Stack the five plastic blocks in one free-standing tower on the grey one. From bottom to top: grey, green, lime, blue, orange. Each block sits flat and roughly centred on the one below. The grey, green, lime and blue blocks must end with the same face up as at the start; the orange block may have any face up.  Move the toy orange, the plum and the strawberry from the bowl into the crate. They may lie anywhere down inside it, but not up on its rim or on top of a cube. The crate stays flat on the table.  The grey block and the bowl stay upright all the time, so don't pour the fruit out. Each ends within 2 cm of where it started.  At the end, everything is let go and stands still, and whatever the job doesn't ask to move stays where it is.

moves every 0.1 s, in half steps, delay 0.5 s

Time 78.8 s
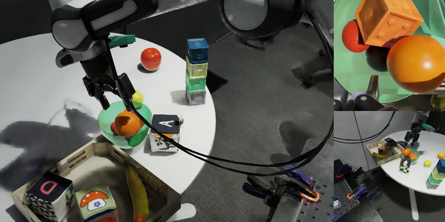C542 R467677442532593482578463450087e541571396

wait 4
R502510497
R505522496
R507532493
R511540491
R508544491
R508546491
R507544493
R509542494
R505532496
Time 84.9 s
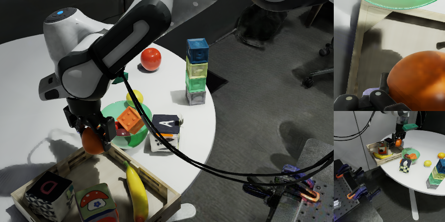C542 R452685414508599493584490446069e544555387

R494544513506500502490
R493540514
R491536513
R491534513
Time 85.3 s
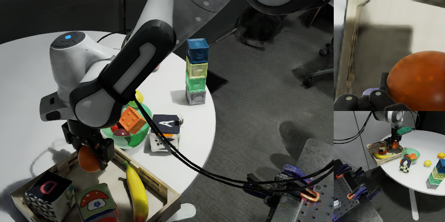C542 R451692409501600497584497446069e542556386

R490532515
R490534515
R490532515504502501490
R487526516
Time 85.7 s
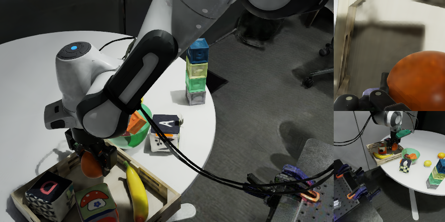C542 R452697409500600498584498446069e541557386

R487520516
R487516516
R489512517
R489512517
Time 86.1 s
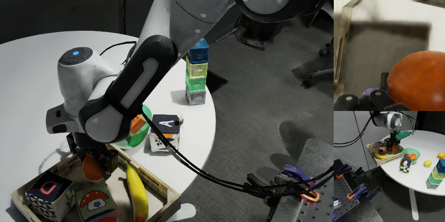C542 R453699408500600498584499446069e541559386

R487512516
R488510511
R491508506
R495504504
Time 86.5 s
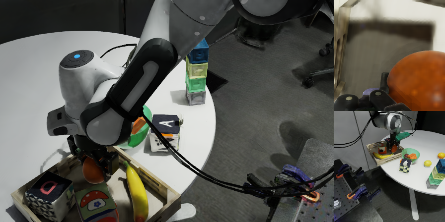C542 R453700409500600498584499446069e540560386

hold
hold
R503496499
R504496498
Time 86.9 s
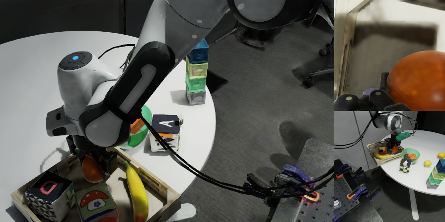C542 R451702410500600500584500446069e539561386

R504498498
R504498498
R504498498
R504498498
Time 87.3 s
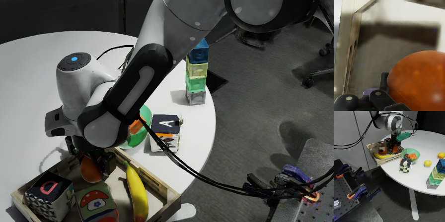C542 R451702411500600500584500446069e538562386

R504498498
R504498498
R504496498
R504496498
R501496498
R501496498
R501496498
R501496498
R501496498500500500516
R503496499500500500516
R503498499500500500516
R503498499500500500511
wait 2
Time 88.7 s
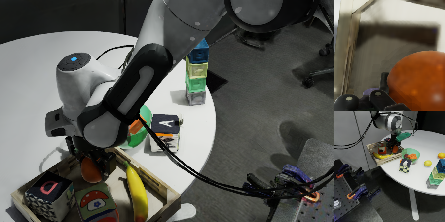C542 R451702411500600500584500446069e538562386

hold
hold
hold
hold
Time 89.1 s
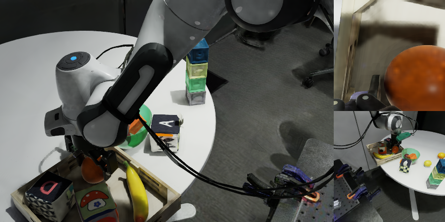C542 R451702411500600500584500446085e538562386

hold
R506484499
R512470496
R514444497504504501500
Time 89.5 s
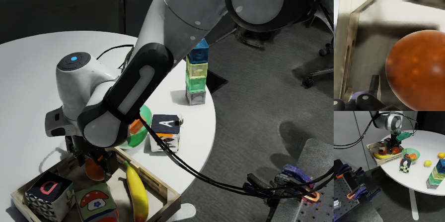C542 R451702410500600500584500446085e539561386

R513424502509508501500
R526410527517514499500
R538402552526520498500
R548420573526520498500
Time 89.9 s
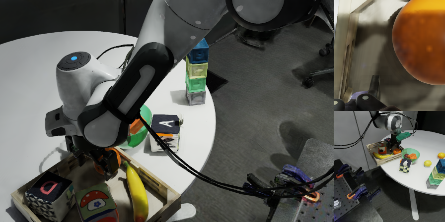C542 R452701410500600500584500446085e539560385

R550438579524518497500
R547458574520516499500
R544472575517514499500
R540480577516512498500
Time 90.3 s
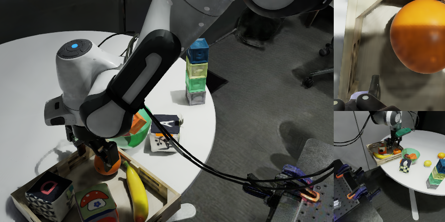C542 R453690414500600506581504441085e543553383

R533484577514510500500
R526492580516510501500
R520496578516510501500
R514502572515510503500
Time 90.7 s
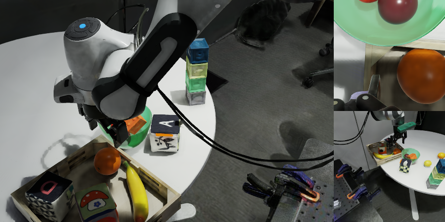C542 R461681426502599517575510435085e547546380

R506504559515508503500
R499512548512506503500
R494520534509504504500
R492526526507502504500
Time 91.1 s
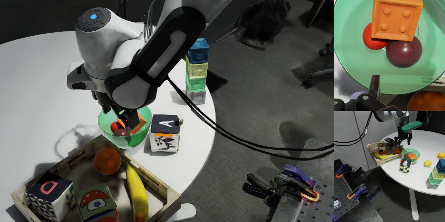C542 R468679438505597524571513431085e549545380

R490530522
R491532521
R488530521503500502500
R488528521
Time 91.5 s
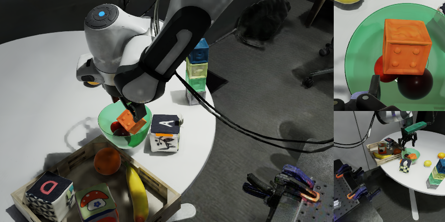C542 R472679446506596529568517429085e549545381

R486528522505500503500
R482524519505500503500
R480520516505498503500
R479516513
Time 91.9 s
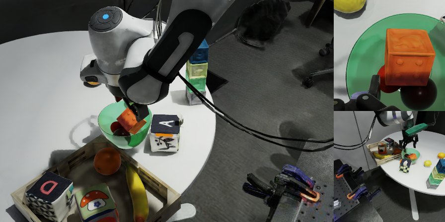C542 R473681448506595530567518428085e548546382

R478514512
R478514512
R478514512
R479514510
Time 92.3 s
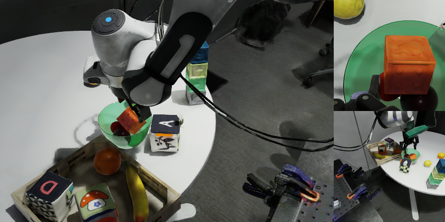C542 R474683449507595530567518428085e548546382

R484510509
R489506505
R495502504
hold
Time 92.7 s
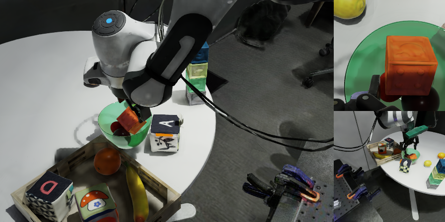C542 R474683450506595531567519428085e547547382

R502496501
R503496499
R504498498
R504498498
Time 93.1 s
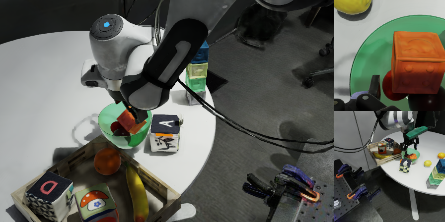C542 R471685451505595532567520429085e546549383

R504498498
R504498498
R504498498
R504498498
R504498498
R504498498
R504498498
R504498498
R504498498
R504498498
R504498498
R504496498
R501496498
R501496498
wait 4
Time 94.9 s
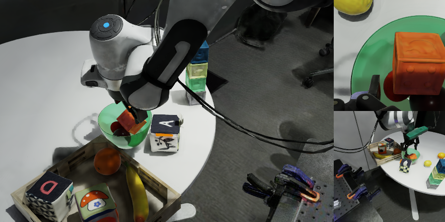C542 R472685451505595532567520429085e546549383

hold
R498514506505504503492
R497528512509506508492
R497536515509506508493
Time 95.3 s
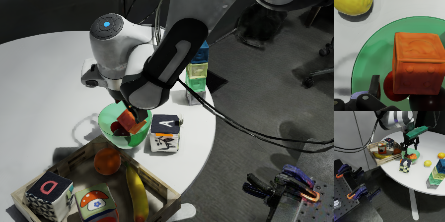C542 R472684451505595532567520429085e546549383

R496544517506504506500
R494548516
R491548518
R489544517503500502488
R488542518504500501488
R486534517504498501490
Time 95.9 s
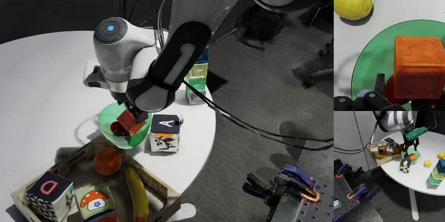C542 R473687452503594534565524428077e545550383

R484526516
R483520515
R481516514
R482516512
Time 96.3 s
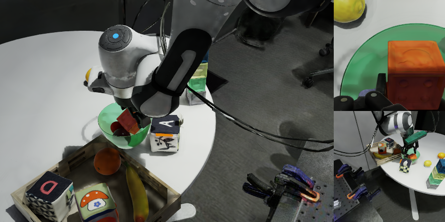C542 R474691452503594534565524427065e544552384

R483514511
R489512509502500501460
R494506506502500501460
R498502503500502500460
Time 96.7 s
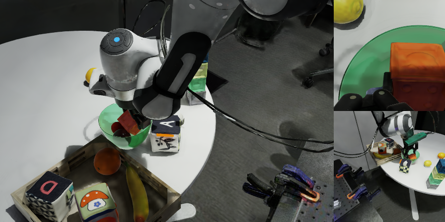C542 R474693453503594534565524428065e543553384

R502498501500502500460
R503498499500500500460
R504498498500500500460
R504498498500500500460
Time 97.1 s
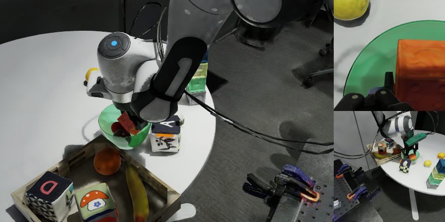C542 R472695454503593536565525429054e542555384

R504498498
R504498498
R504498498
R504498498
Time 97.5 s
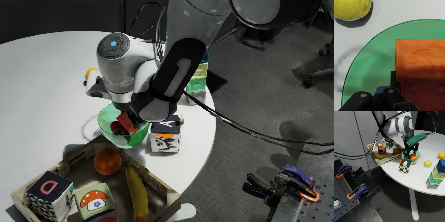C542 R472695455502593536565526428052e542555384

R508480488
R514460478
R516426472497502501490
R517394468496504502490
R527362474486512510490
R538342479476520515490
R562342501469524518490
R581350523468524519490
R598370541469522518490
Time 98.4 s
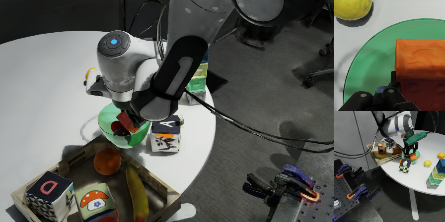C542 R472690454501593536564527429052e545551383

R605390548471518519490
R594414543473514516490
R582432536476510515490
R568442528478508514490
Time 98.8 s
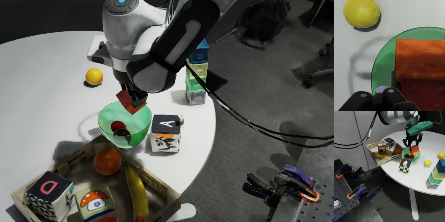C542 R476669456496596527552525418052e556540382

R539458509482504512490
R538458511482504512490
R538452516482504512490
R546444528480506516490
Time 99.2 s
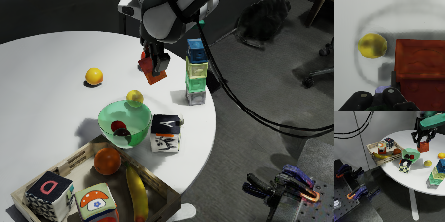C542 R491655468491598517540520410052e568533383

R533450522484504513490
R534450528484504513490
R533450529484504513490
R538446537482504517490
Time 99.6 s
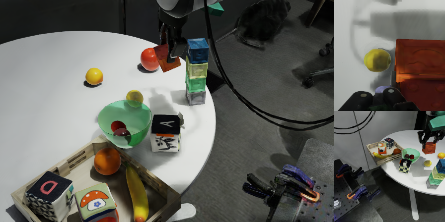C542 R499650473487598512533516407052e574531384

R527454528486502514490
R527460539484504516490
R523470542482504519490
R519476547479506520490
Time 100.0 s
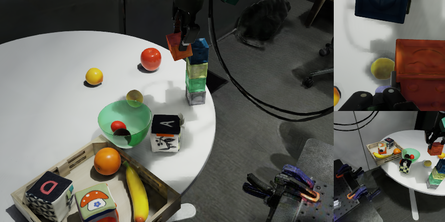C542 R508645480483598507527512404052e577530385

R517482550482504519490
R502490537487500516490
R492504523490498515490
R486512510492496512490
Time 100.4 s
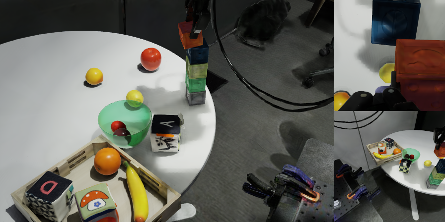C542 R515640487479598503520507402052e580531387

R487516506492494512490
R489514505493494510490
R490510508495494511490
R490508508495494511490
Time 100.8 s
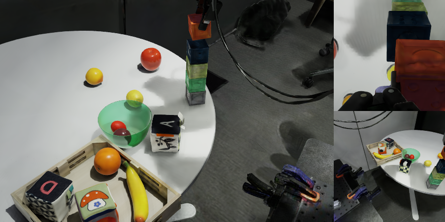C542 R521639493474597499515503401052e582533391

R488506507497494512490
R488506507497496512490
R488504507498496511490
R486500507498494511490
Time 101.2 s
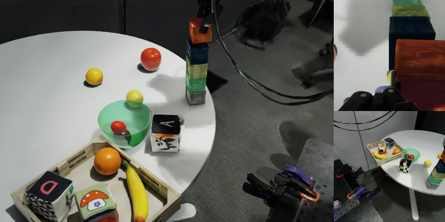C542 R522643494474597497514501401052e582534393

R481494507499494512490
R481492507499494512490
R479490506501494510490
R482490505501494510490
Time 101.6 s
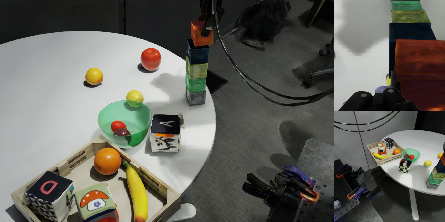C542 R523645494473596496514500401052e582535394

R485492504499496509490
R489496502498496506490
R493498500
R495500497
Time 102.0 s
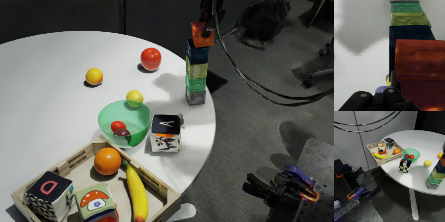C542 R523646494472596496514500401052e582536395

R499500494
R499498494
R501498496
hold
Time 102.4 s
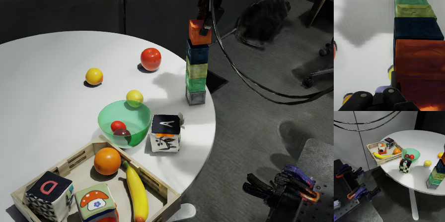C542 R521645496469595496516501401052e582536395

hold
hold
R501506503500502507490
R499512504497502515490
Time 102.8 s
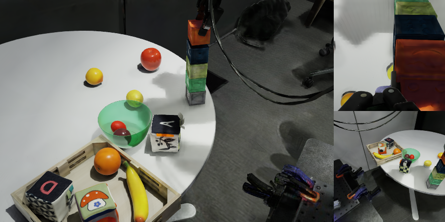C542 R521645495469595495517500401052e582536396

R502518504498500513490
R507522500500500507490
R506520499
R499512497
R497506498
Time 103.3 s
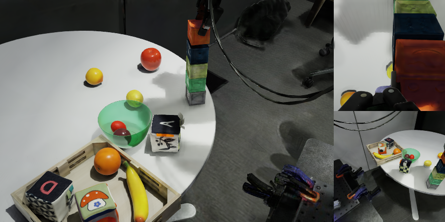C542 R520645495466594494516499401052e583537396

R498504499
R500504500
R500504500
R501504498502500501532
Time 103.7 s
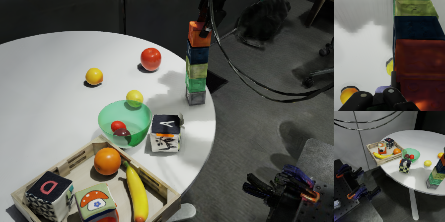C542 R521647495463593492517498401052e584538398

R502502497502500501532
R502502497500500500532
R502500497500500500524
R502498497500500500515
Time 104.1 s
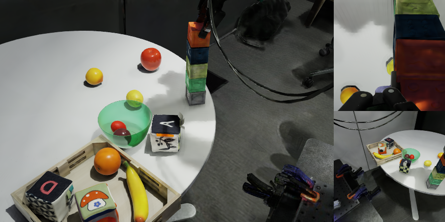C542 R521647496463593493517499401052e584538398

R501496498500500500505
R501496498
R501496498
R501496498
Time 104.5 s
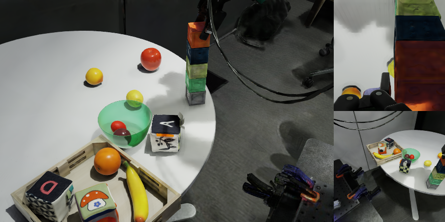C542 R521648495463593493517500401078e584538398

R501496498
hold
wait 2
R510484492
R519468489
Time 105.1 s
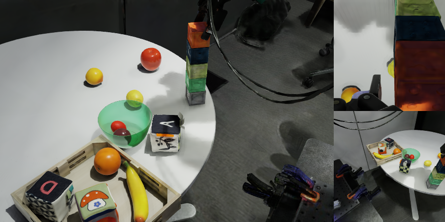C542 R521648495463593494517500401084e584537397

R524448489499490502500
R524434489498478503500
R503436485497464505500
R481446485497454505500
R448468484497452508481
R423488485497450505481
